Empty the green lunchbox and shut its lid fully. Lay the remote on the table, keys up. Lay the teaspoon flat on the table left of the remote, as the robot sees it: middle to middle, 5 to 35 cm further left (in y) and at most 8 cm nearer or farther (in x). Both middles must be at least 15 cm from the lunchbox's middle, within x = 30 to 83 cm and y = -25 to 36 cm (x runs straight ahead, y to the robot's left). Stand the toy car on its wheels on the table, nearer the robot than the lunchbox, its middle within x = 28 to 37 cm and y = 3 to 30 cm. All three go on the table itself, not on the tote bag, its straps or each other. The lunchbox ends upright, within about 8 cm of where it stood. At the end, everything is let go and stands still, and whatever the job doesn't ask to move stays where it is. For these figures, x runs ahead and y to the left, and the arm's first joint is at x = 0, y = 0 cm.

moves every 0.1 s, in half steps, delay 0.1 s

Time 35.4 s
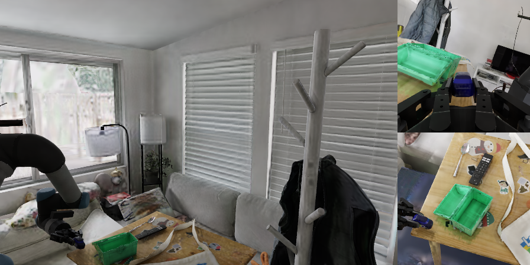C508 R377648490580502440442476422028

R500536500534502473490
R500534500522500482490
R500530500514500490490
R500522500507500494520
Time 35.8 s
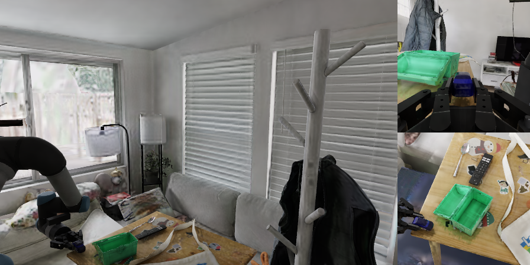C508 R377652490580501440440497420028

R500514500503500497520
R500508500502500500520
R500504500502500500520
R500502500502500500514
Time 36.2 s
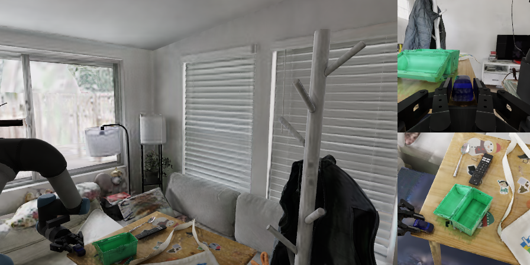C508 R377655490580500440440500420040

hold
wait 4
R496490501
R491480504
R482460511
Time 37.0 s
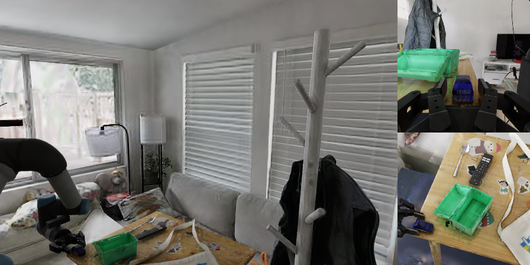C508 R376655490580500440440501420048

R476440519499500502500
R487428528503508505494
R499420535509516510494
R531432540517528516485
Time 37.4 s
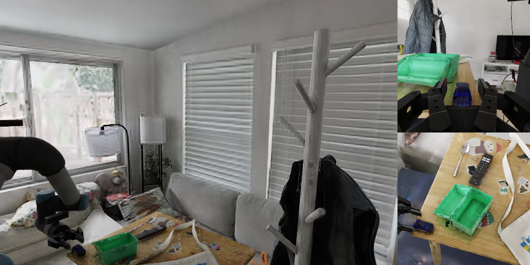C508 R374649492579501439439500421048

R560444540522538521485
R573458537524540523484
R577470534524540523484
R565478527520532520490
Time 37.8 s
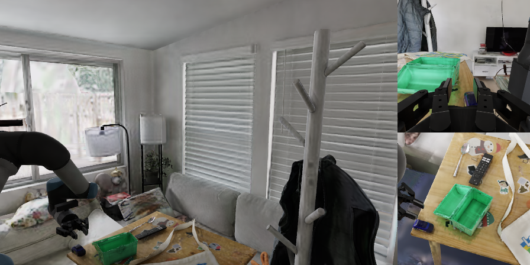C508 R380643496570511430429500429033

R551484520516526514491
R535488514511516510500
R521490509508510506500
R512492505505506503500
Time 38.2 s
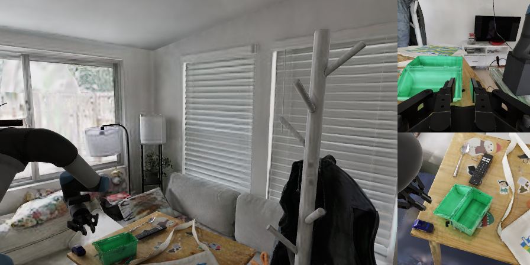C508 R386641498561520423422500438024

R505492505
R503492503
R503492503
R503494503
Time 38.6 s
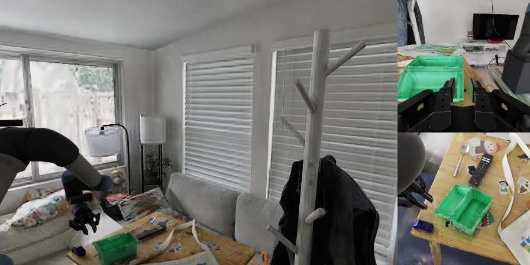C508 R387641499559522422421500439024

R500494502
hold
hold
hold
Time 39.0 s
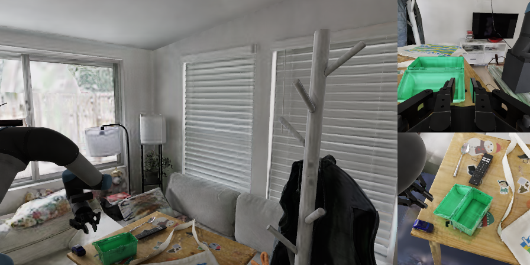C508 R387640499559522422420500440024

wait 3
R505510495
R508516490
R516528481
R520538474
R524540471
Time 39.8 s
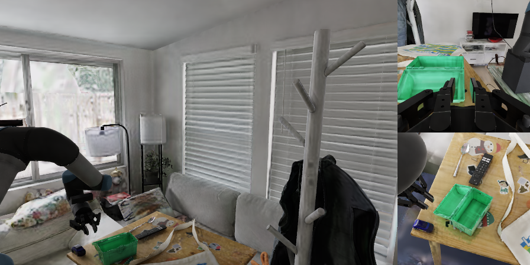C508 R388642498559522422420500440024

R523540469
R520536474
R519532477
R515528480
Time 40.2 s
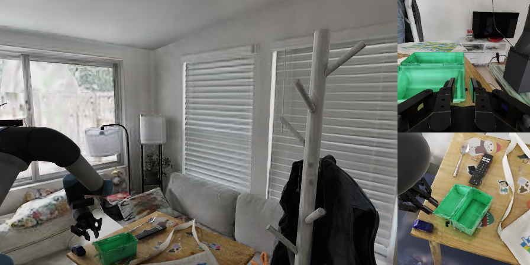C508 R390646495559522422420500440024

R512524482
R509518487
R506512492
R505508495498498500476
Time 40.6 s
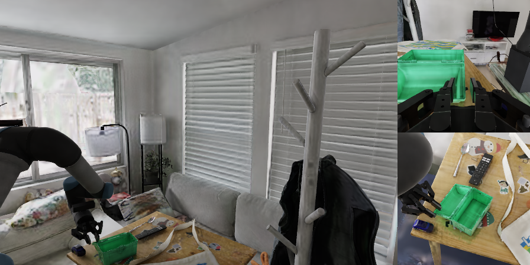C508 R392648493559523422420500440024

R501506498498498500476
R501506498498498500476
R500504500
R500504500500500500489
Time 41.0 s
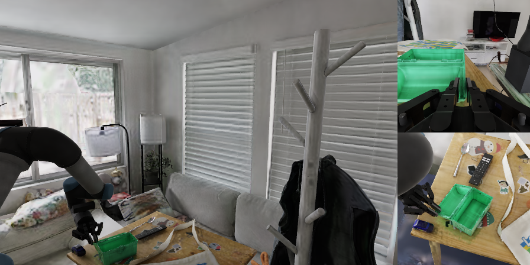C508 R392649493559522423421500439010

R500502500500500500491
R498502500500500500491
R498502500500500500491
R498498500505500503491
R498496500508502506491
R499488502518502514491
R497478503528502522491
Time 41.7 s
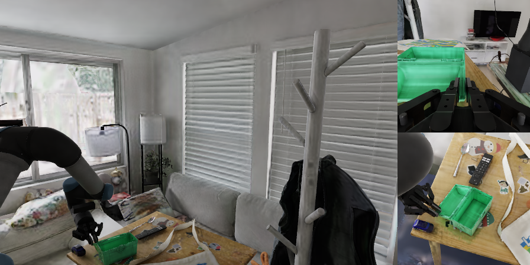C508 R392649493559524423421500439009

R497468505543502532491
R495460505554500540491
R497456503561500544491
R499452502564500548491
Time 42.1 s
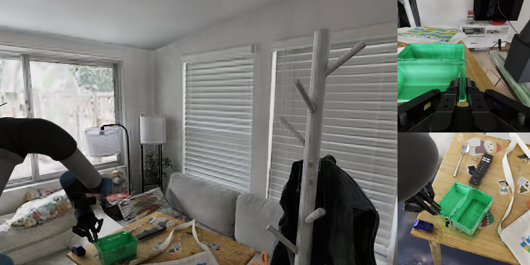C508 R392647493555542428420499439009

R500450500566500549491
R502450500569500551491
R505452497569500551491
R507452494569500551491
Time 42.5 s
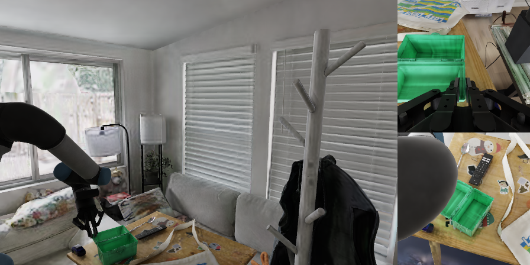C508 R392641492543570442420499440009

R508454492569498551491
R510456489569498551491
R511460487571498550491
R514462484571500550491
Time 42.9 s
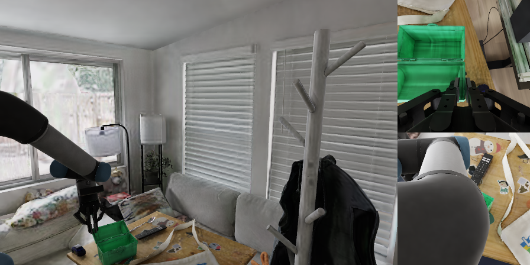C508 R394637491525590465420499440009

R516464481571500550491
R517466479571500550491
R519470479569500551491
R519472477568500549491
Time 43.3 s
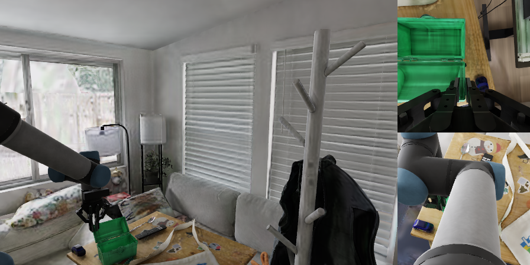C508 R396633488504600492420499440009

R521476476568500549491
R522478474570500548491
R522482474571500550491
R524486473571502550491
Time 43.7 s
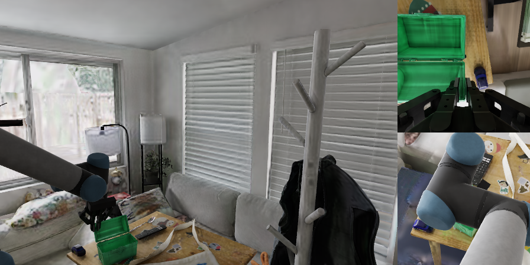C508 R398631485483596520421498439009

R524490471571502550491
R526494471569502551491
R526500471569502551491
R526504471569502551491
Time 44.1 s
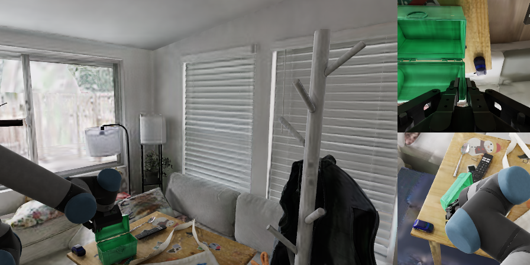C508 R401630481463581545421499438009

R526510471569504551491
R524514471569504551491
R522516474563504546491
R521516476558504543491
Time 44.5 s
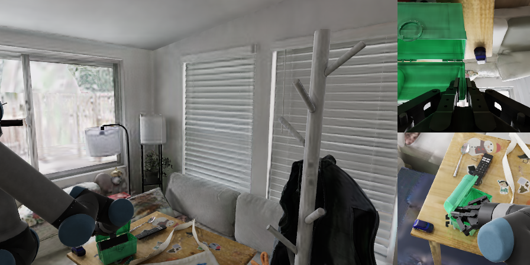C508 R404631478448556565421499438009

R516512481546504534491
R515508486536502526491
R510504491523502517514
R509500496513502509511
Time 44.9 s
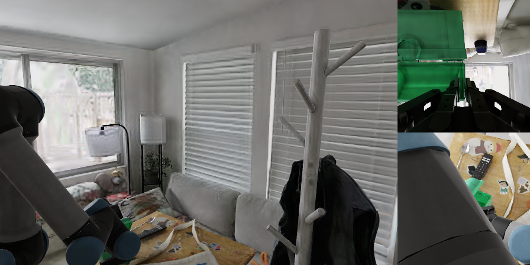C508 R405633475442533575421500439009

R508498498507502504511
R506498500502500501511
R506498500
R504498501
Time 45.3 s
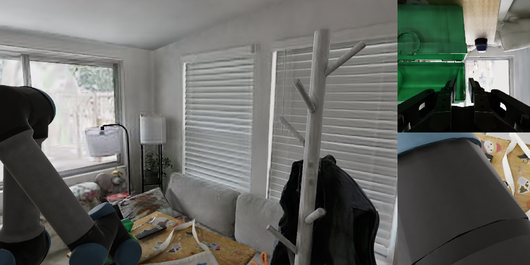C508 R406634474441528576421500439020

R504498501
hold
hold
hold
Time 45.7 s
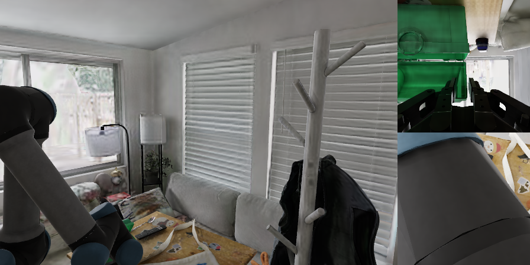C508 R406633474441528576421500439020

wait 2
R501502496497500497500
R504506493495500495500
R510514483487500489500
R518520475480502485500
R523526467472502480500
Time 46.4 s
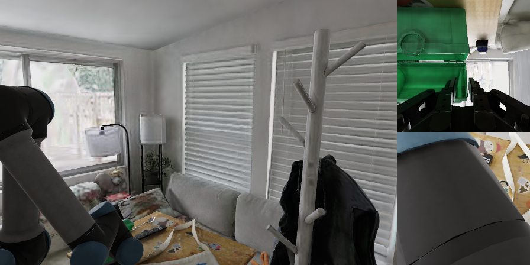C508 R407634474442531575421500439020

R527530462469502477500
R529526460472500478500
R529522460475500482500
R529514460480500485500
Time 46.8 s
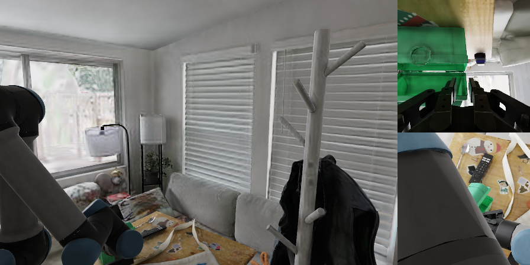C508 R410637470445544571421500439020

R527510460485500489500
R530494457482500488500
R535478452481500484500
R542448446472500478507
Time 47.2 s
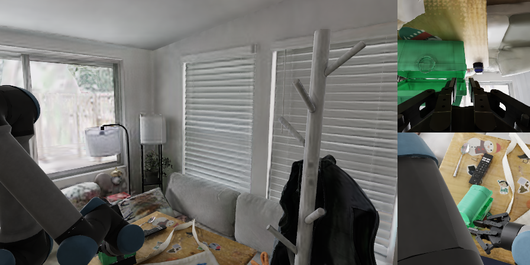C508 R414638465448553567421500439020

R546420439463500470507
R543392444456502466516
R537372449451502463515
R523362467451502463520
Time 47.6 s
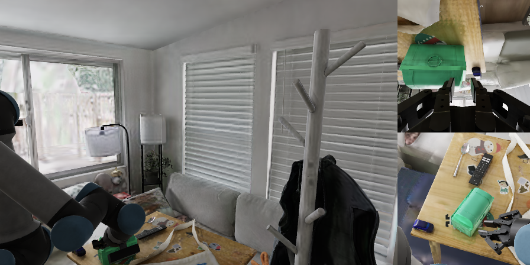C508 R419630458455567559421500439026

R510360483454502466519
R501380496464500472515
R496404501472500478514
R495436503482500486505
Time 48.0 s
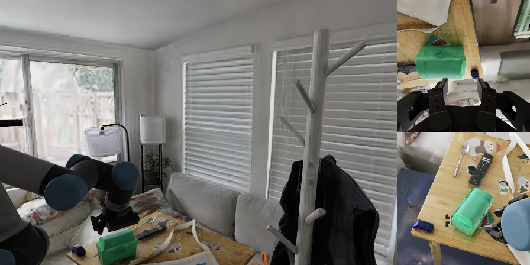C508 R421614456465583545421500439046

R496462501490500492500
R498480500495500495500
R498490500
R500496500
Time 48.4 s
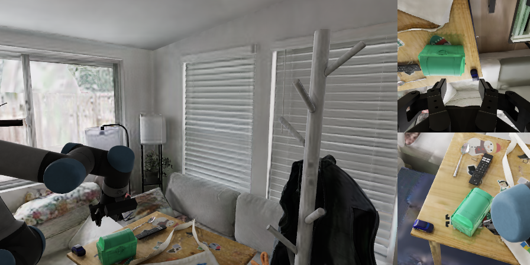C508 R421608456469586540420500439050

hold
hold
hold
hold
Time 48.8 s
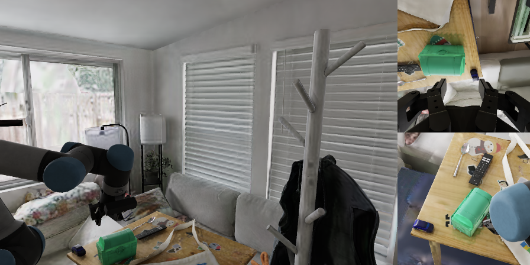C508 R420607456470587539421500439050

hold
hold
hold
hold
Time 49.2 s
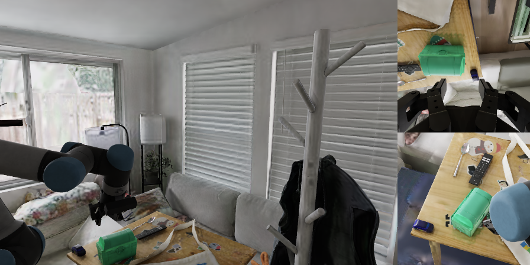C508 R420607456470587539421500439050

hold
hold
hold
hold
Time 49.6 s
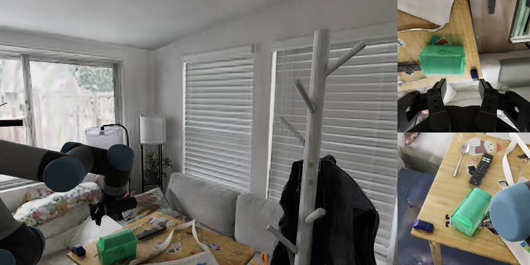C508 R420607456470587539421500439050

hold
hold
hold
hold
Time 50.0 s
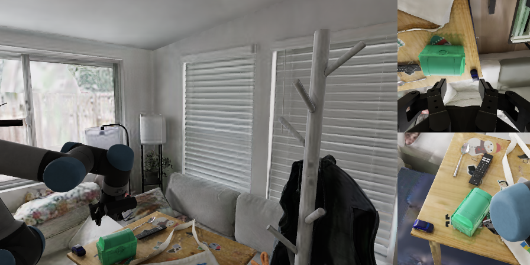C508 R421607456470587539421500439050

done
